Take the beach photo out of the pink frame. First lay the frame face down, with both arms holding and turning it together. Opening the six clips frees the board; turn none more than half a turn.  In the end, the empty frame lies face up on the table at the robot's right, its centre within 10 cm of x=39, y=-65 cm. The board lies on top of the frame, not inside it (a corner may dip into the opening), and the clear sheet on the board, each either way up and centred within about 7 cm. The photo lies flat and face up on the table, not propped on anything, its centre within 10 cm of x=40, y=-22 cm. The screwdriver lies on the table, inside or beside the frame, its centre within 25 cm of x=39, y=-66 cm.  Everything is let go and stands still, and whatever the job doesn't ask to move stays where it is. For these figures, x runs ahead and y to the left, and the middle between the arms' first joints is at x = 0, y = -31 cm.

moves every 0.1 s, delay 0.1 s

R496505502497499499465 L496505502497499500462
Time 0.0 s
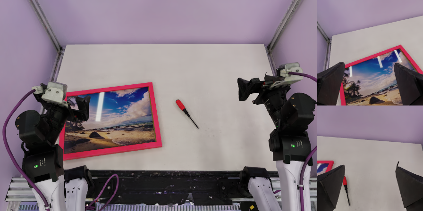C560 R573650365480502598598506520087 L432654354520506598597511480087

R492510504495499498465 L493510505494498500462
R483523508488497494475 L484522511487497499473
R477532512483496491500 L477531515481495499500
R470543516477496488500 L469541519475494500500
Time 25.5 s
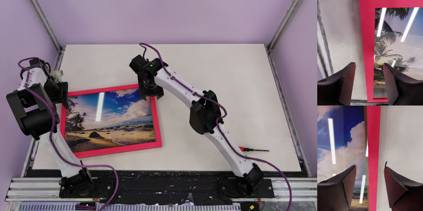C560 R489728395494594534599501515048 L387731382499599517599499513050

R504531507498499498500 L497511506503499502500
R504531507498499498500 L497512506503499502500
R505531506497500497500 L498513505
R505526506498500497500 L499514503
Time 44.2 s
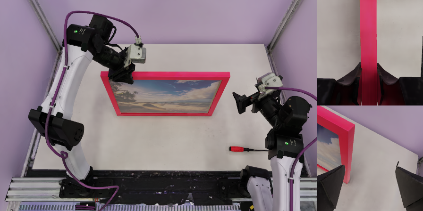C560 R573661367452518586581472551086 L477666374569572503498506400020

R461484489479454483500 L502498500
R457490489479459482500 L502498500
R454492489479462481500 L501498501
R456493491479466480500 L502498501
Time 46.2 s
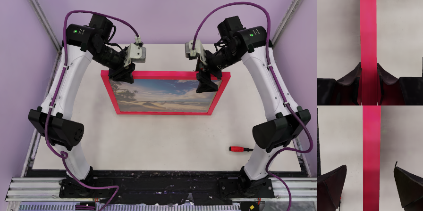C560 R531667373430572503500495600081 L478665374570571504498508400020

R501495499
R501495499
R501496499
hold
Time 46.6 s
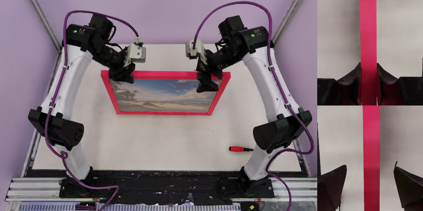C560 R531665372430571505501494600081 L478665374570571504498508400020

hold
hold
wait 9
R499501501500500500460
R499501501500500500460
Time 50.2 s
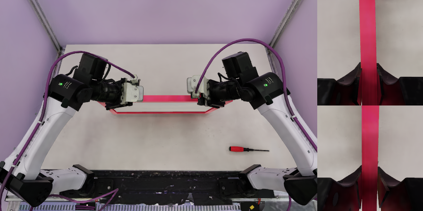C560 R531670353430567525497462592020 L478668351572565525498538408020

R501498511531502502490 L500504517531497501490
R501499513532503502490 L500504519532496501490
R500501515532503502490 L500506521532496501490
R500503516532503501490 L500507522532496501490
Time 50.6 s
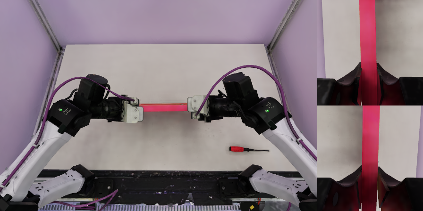C560 R531676350430562535497448585020 L478675349572559535498553415020

R500508518532503501490 L500511524531496501490
R501514520532503501490 L500516525532496501490
R501519520530503501490 L501521525530496501490
R501522520527503501490 L501524524528495501490
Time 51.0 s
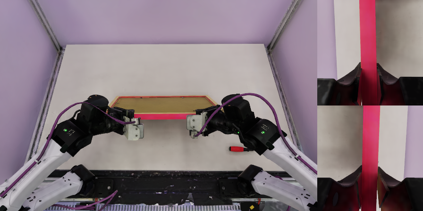C560 R530685349429553546496432573020 L477685348573551545497568427020

R501522519524504501490 L501522523525495501490
R501510517519504501490 L500509521519495501490
R501506515516504501490 L500506519517496501490
R501504514514504502490 L500504518514496500490
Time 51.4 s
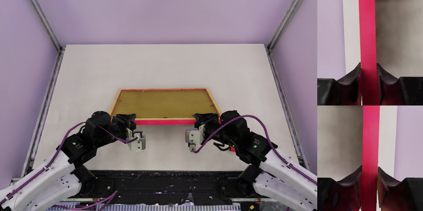C560 R530696351428544554496420560020 L477696351572544553497579439020

R501507513513504502490 L501507517514496499490
R501506512512503502490 L501506515513496499490
R501504510510503502490 L501503513511496499490
R501501509508503502490 L500501512509496499490
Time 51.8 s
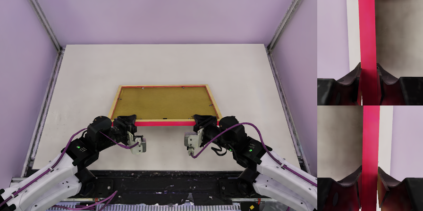C560 R531701352429539558496415553020 L477701352572539557497584446020

R501499509507503502490 L500500511508496499490
R501500508507503502490 L500500511508496499490
R501501508506503502490 L500501511507496499490
R501502508506503502490 L500502511507496500490
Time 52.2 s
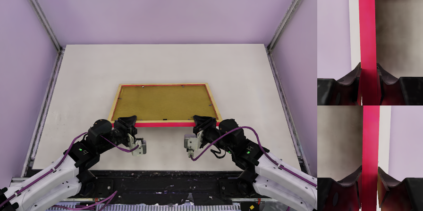C560 R531703353428537559496414550020 L477703353573537558497586449020

R501500507505503501490 L500501510506496500490
R501498507504503501490 L500498510505496500490
R502496506504503501490 L500497509504496499490
R502495506503503502490 L500496508504496499490
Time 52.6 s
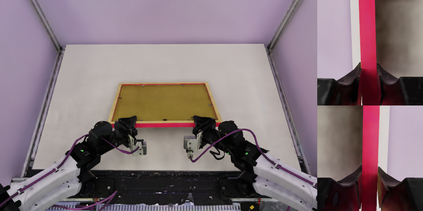C560 R531705353429536560496412548020 L477705353572536559497587451020

R501495505503503502490 L500496508504496499490
R501495505503503502490 L500495508504496500490
R501494505503503502490 L500494508504496499490
R500494504502502502490 L499494507503497499490
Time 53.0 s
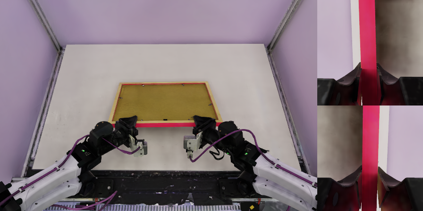C560 R531705354430536561497412548020 L478705354572536560497587451020

R499493502 L498494505503497499490
R498494501 L498494504502498499490
R498495501 L498494504502498499490
R499496501 L499494503
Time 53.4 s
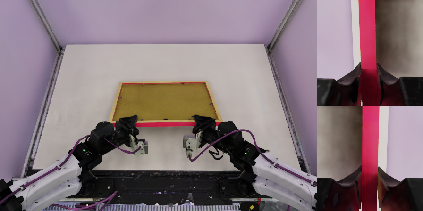C560 R531705354431536563497412547020 L478705354571535561497588452020

R499496501 L500494502
R499496500 L500494502
R499497500 L500494502
R499497500 L500494502
R499497500 L501494502
R499497500 L501495501
R499497500 L500495502
R499497500 L500495502
R499497500 L501495501
R499497500 L501495501
R499497500 L501496501
R499497500 L500496501
R499497500 L501496501
R499498500 L501496501
R499499500501499499540 L501497501501500500540
R498500499502498497540 L502499500502501502540
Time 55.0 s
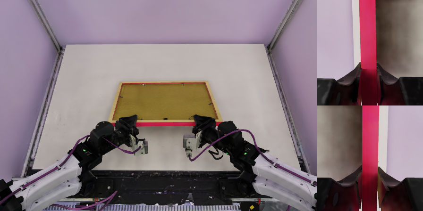C560 R531705354431535563498412547021 L478705355571535561498588453021

R497503498503497494540 L503503498503503506540
R497508497504495489532 L503513495502505511531
R497513497506494484528 L504519492503507517526
R498517497508494480518 L505524491503508521517
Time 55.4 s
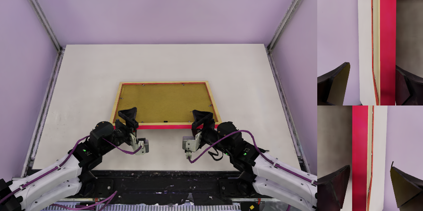C560 R529704353429535561494411544086 L478702355570532564497591458086

R499521496508494477500 L505528490503509524500
R501523497508494476500 L503531491503509525500
R503527498506495475500 L500538490501508526500
R504531498503496475500 L498543490498508527500
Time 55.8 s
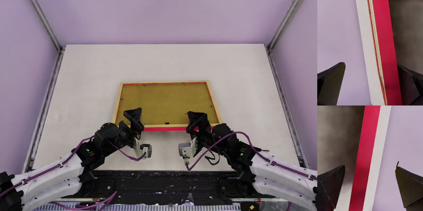C560 R527708351429541558480410538087 L481704354570536561484592465086

R505535497499497476500 L497549489494507526500
R506540497496498477500 L496554488490505526500
R508545496492499477500 L495557487487504525500
R508547495491499478500 L495558486485504524500
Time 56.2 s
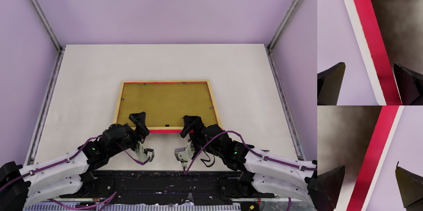C560 R525715351434552554464415538087 L483712353566547558468588465086

R509543495490499479500 L492554487484503523500
R509540495490500480500 L490551487484503522500
R510533495490500481500 L489545486484503521500
R511529495490500481500 L488541485484503521500
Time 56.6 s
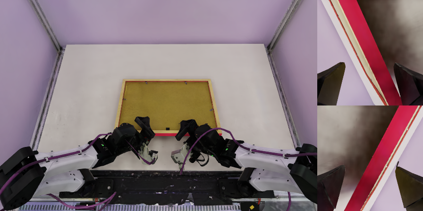C560 R524726350443567548452426546087 L484722353559562552456578456087

R515525493490500483500 L484537482485503520500
R518524491490500483500 L482535480485503520500
R523522486491500484500 L476533476486503518500
R526519485493500486500 L467542469484503521500
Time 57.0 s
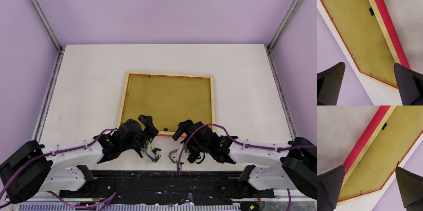C560 R525728349448574543446432550087 L487721354557565550454576454087

R530519482494500487500 L460547463483503521500
R532516480495500488500 L458544460484503520500
R533513479494500488500 L457538459484503520500
R535514477493500486500 L456538458483503521500
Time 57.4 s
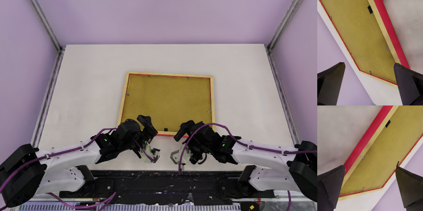C560 R527726347448574543446433551087 L484719352556566550453575454087

R534507478492500484500 L456531461482503523500
R532498480491500483500 L458523463481502524500
R527489484491500484500 L463515467481502524500
R523482488492500485500 L467509469481502523500
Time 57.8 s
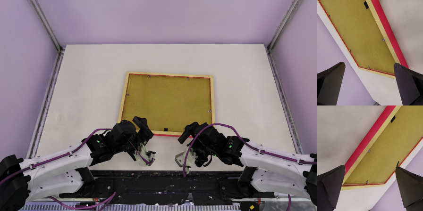C560 R531722344451578540443437553087 L481715349554569548450572452087

R523491488493500485500 L466519469481502523500
R524501487492499485500 L465528469481502522500
R524511487493499486500 L466537469482502521500
R521513489494499487500 L468539471483502520500
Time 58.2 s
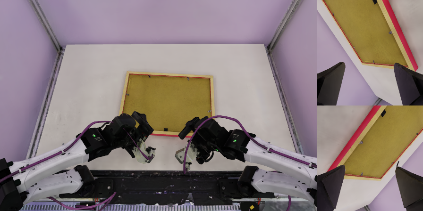C560 R532714343455581538441441555087 L479708348551573545447568450087

R518513491495499489500 L471538474485502518500
R515511493496499491500 L473536476486502517500
R514510494497499491500 L474535476487502516500
R513510493497499492500 L474535476487502516500
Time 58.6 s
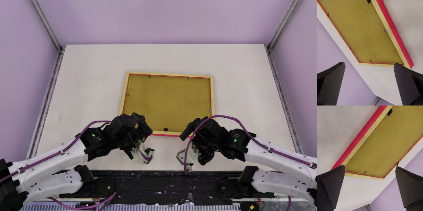C560 R533715342457582536439443556087 L478709347549575544445566449087

R512509494497499492500 L475533477487502516500
R510507496498499494500 L477531479488502514500
R507505498499499495500 L480528481489501513500
R504503499500499497500 L483524484491501511500
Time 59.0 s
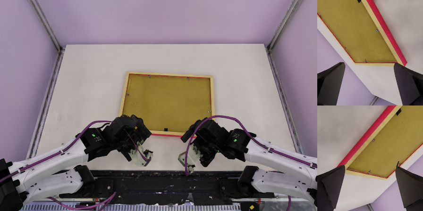C560 R536717341460585534436448557087 L476712345545579541442561447087

R502501501 L486519487493501509500
L490512491495501506500
L494506494497500503500
L498502497
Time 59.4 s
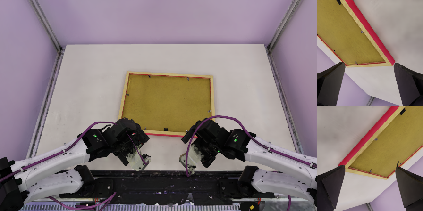C560 R537717340462586534435449556087 L472717342539585535436552443087

hold
hold
L501498501
L501498502
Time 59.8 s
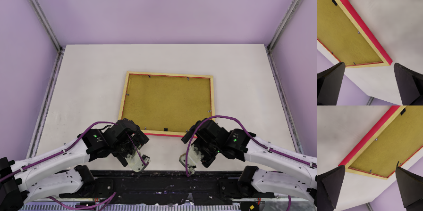C560 R537717340462586534435450556087 L472717341538586534436551443087

L501498501
L501498501
L501498501
L501498501
L501498501
L501498501
L501498501
R499500500500500501460 L500498503499496498460
R499500500500500501460 L500497505497492498460
R499500500500500500464 L498496509493481496460
R499500499500500500491 L498494513490472494460
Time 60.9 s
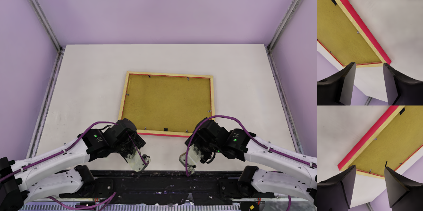C560 R536717341462586534435449556045 L472718341537587533439550439044

R500501499500500500495 L496490519486461492460
L492489521484452491471
L490490522482447490493
L489492519481445490500
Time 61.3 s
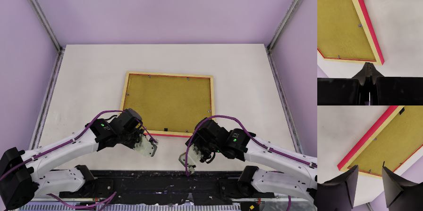C560 R536717341462586534435449556040 L472715347531589534472543414000

L488494519480444491500
L490495518480444491500
L494497519482443491500
L497499519483443491500
